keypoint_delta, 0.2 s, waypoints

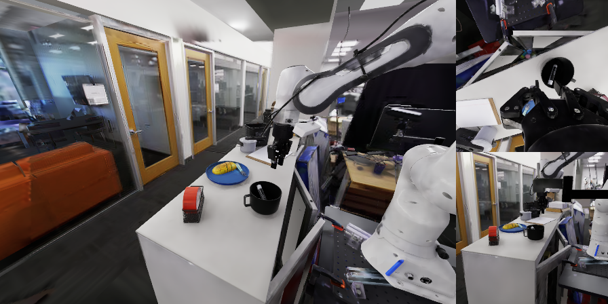R 199 301 572, -3 100 -3, -75 -4 -66, 43. Camera 482, 0 40 92, 100 0 0

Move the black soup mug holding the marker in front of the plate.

R494527494495500496500499504
